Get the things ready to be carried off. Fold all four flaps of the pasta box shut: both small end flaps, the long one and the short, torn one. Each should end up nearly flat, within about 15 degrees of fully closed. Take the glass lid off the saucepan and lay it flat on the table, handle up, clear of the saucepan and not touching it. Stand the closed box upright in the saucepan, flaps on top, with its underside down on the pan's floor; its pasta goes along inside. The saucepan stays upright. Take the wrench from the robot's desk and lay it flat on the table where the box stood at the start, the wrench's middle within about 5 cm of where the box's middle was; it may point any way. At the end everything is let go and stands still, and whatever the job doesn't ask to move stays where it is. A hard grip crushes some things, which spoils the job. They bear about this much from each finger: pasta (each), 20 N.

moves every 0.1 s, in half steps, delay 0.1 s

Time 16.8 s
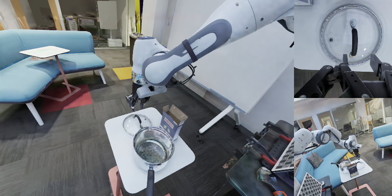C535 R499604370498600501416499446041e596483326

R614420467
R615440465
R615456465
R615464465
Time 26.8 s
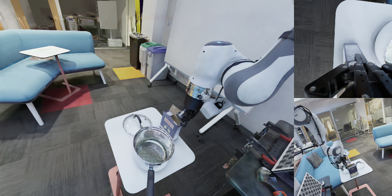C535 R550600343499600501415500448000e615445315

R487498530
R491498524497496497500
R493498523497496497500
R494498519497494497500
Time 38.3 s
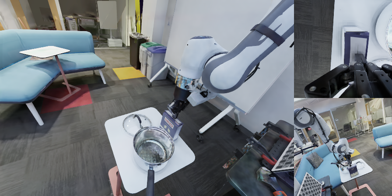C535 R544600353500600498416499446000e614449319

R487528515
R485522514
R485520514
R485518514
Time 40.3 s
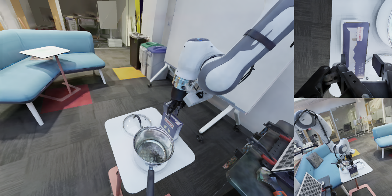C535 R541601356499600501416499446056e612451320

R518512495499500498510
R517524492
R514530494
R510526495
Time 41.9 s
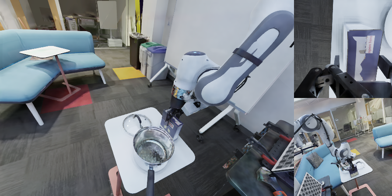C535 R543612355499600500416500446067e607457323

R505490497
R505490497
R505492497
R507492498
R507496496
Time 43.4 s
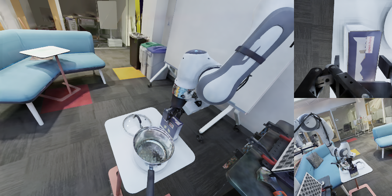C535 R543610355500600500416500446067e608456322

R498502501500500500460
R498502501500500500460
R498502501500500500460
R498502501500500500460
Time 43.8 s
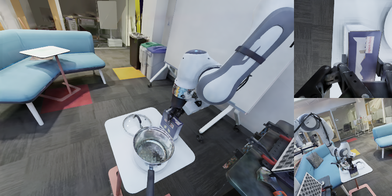C535 R543610355500600500416500446044e608456322

R498502501500500500460
R498502501500500500460
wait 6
R498460501500502500490
R498420501500504500490
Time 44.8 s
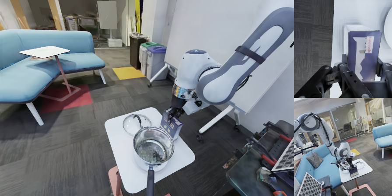C535 R544610355500600500416500446044e609455322

R496380499500506500490
R495350494499508502490
R489340474499514502490
R485344454497518503490
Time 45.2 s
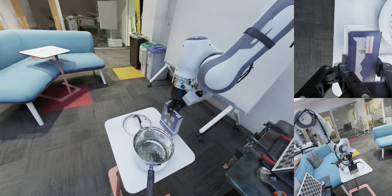C535 R541597357501600501414502449044e613449319

R475380430497526503490
R466412417497534503490
R468446419497532503490
R462474418495534503490
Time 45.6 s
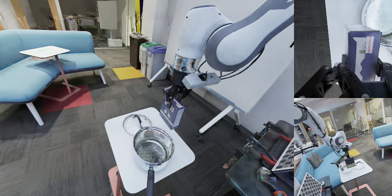C535 R536580350501600502408502460044e618441311

R457490418495534503490
R451496421497536503490
R445498425497534503490
R445500433497532503490
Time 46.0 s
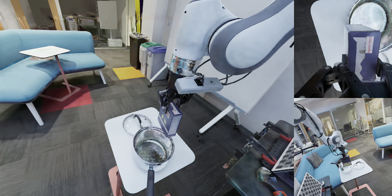C535 R530579336501600502403501478044e617440306

R447504447497526503490
R454506459495522503490
R460506467495520503490
R468504480496514501490
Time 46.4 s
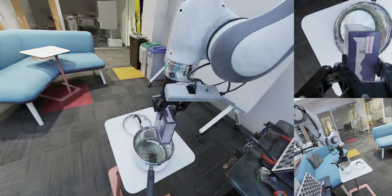C535 R524579328501600502401501489044e614441303

R472504483496512501490
R474502484495510503490
R474502482497510503490
R475502480497508503490
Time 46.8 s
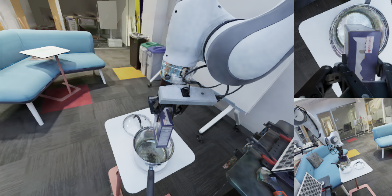C535 R522580327501600501400501493044e612442302

R473502479497508503490
R473502479495508503490
R475500484495508503490
R479500487495506503490
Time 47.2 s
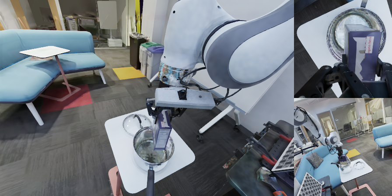C535 R520580324501600502400501497044e611443302

R484500491496504501490
R485500494
R485498494
R485498494
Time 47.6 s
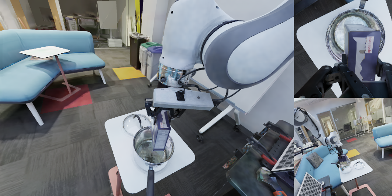C535 R520580324501600501400501498044e611443301

R487498494
R493500496
hold
hold
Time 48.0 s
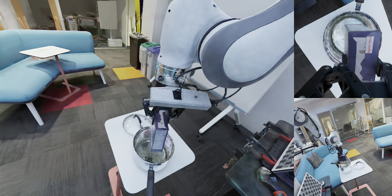C535 R518580323501600500400501500044e610444301

hold
hold
hold
hold
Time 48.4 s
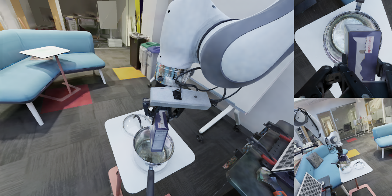C535 R518580323501600500400501499044e610444301

R498528501
R495558503
R494586505
R490602505
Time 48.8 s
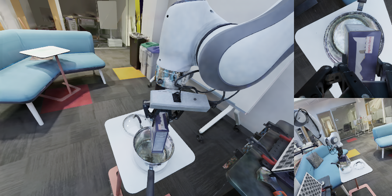C535 R519585323502600499400502499044e608447302

R488600505
R486588504
R484570504503500505490
R484554504502500507490
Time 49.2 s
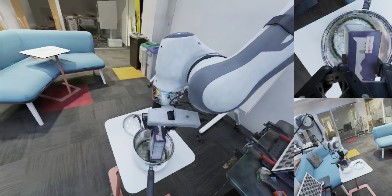C535 R520599323503600499400503499044e602454304

R484542504502500507490
R487534502503500505490
R489524503
R489520501503500505490
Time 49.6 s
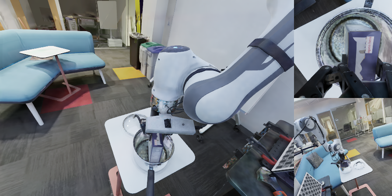C535 R519605323503600499400503499044e599458305

R489520501503500505490
R491522502503500505490
R491524502503500505490
R493524502503500505490
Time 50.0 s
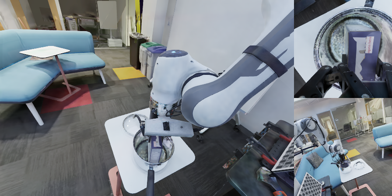C535 R519607323502600499400502499044e598459305

R493518502503500505490
R491510502503500505490
R491506502
R493506502
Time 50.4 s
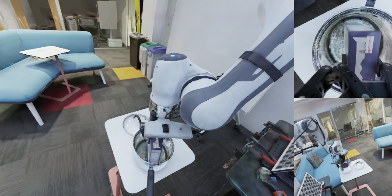C535 R519609323502600499400502499044e597460305

R493506502
R493506502
R496506501
R500506500
R502504501
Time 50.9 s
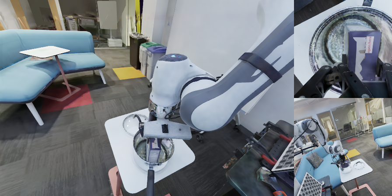C535 R517609323501600499400501499044e597461305

R504504501
R504504499
R504504499
R504504499
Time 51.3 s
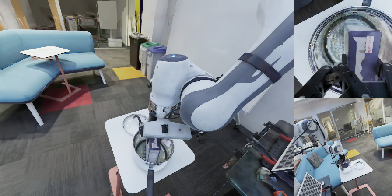C535 R517609323500600500400500498044e597461305

R504504499500500500514
R504504499500500500514
R504504499500500500514
R506504500500500500508
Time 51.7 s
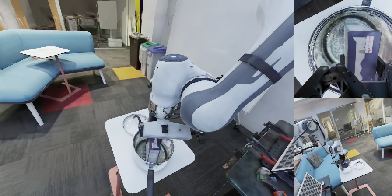C535 R517610323500600500400500498058e596461305

R506500500
R504494499
R502492501
R502492501
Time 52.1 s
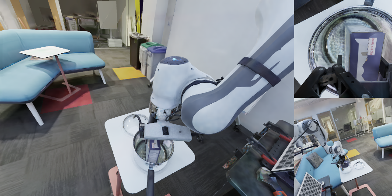C535 R517610323500600500400500498058e597461305

R502492501
R502492501
R502492501
R505450497
R507408496
R541388475499500496500
R576384456501500490500
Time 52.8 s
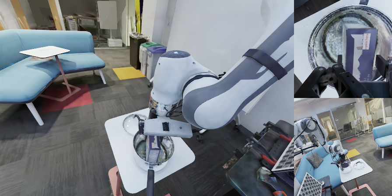C535 R517604324498600501400498498058e599458304

R599412440502500488500
R608440432502500488500
R608462432503500488500
R586478450503500490500
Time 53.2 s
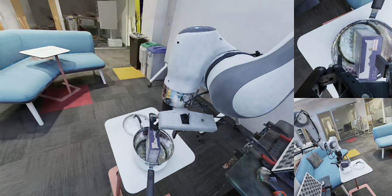C535 R527592317502600501400502498058e608446299

R582480456502500492500
R579478459504500493500
R584474456504500493500
R568476462504500495500
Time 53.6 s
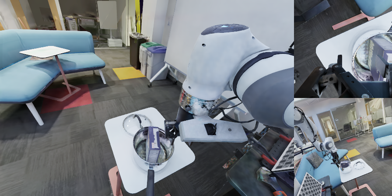C535 R541589309507600503400507498058e615439295

R568474460504500495500
R571472458
R578472454504500495500
R566476461
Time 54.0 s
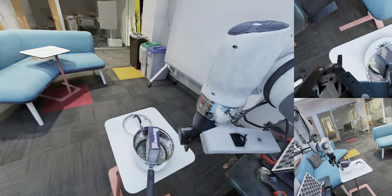C535 R551587302510599504401510499058e621434292

R566474459504500495500
R569472458504500495500
R577472452504500493500
R564474459502498494500
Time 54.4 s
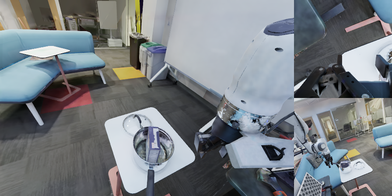C535 R560585297512599505401512499058e627431289

R567472457502498494500
R571470457502500492500
R579468451504500493500
R563470458504500495500
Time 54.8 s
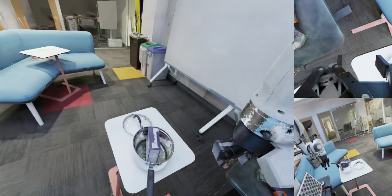C535 R572582290516599507401516498058e635427286

R565470457504500495500
R569470456502500492500
R577468450502500492500
R561472456
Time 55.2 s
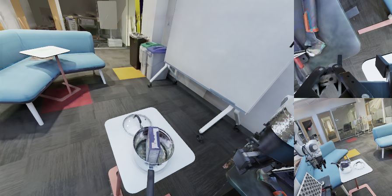C535 R582580284519598509402519498058e644425284

R559472455499502496500
R555472456499502496500
R550474457
R544476459499502496500
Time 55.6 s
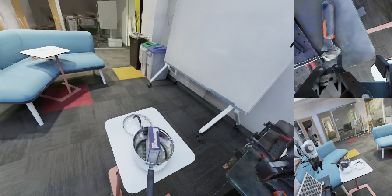C535 R590578280521597511402521498058e651423283

R537478465
R528482471
R521484473
R518486474497502497500
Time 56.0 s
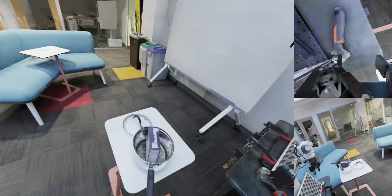C535 R595576277521597512402522498058e657423282

R516486474497502497500
R517486472497502495500
R517486472497504497500
R514486473497504497500
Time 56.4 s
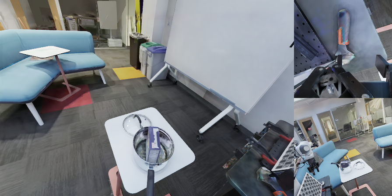C535 R598575275523597513403523498058e660422281

R509486476
R504488478
R502490480
R501490482495502496500
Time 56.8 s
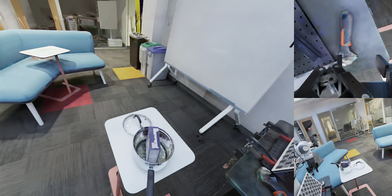C535 R599575275523597513403523499058e661422281

R501492482495502496500
R499492481
R497492482
R495492488
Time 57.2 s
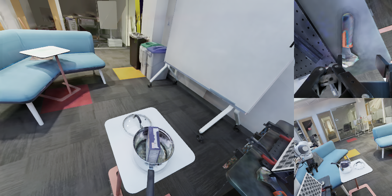C535 R600574273524596512403524500058e662422281

R493494494
R494496498
R496500499
hold
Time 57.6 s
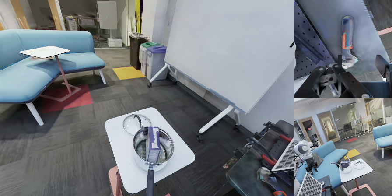C535 R599573272524597511403524499058e662422281

hold
hold
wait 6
R510530509500500500490
R519556514500500500490
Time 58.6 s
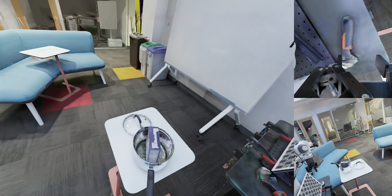C535 R600574272524596511403525499057e661422281

R520564516499500502493
R527578521
R529582523
R521566519
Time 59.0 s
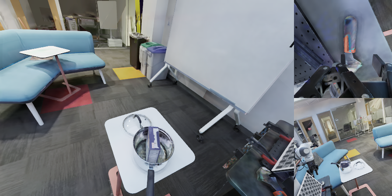C535 R603583274525596509403525499048e652423281

R522562517
R517556511
R517552511
R515538506
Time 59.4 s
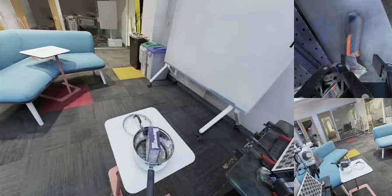C535 R606590276526596510403526498048e643425281

R513534506
R509530505
R507528504
R506522502
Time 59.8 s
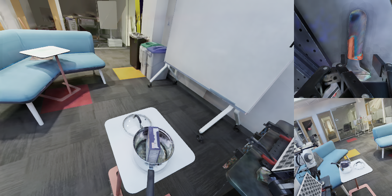C535 R607595278526596511404526498048e636427282

R506520500
R505520497
R503520497
R503522497
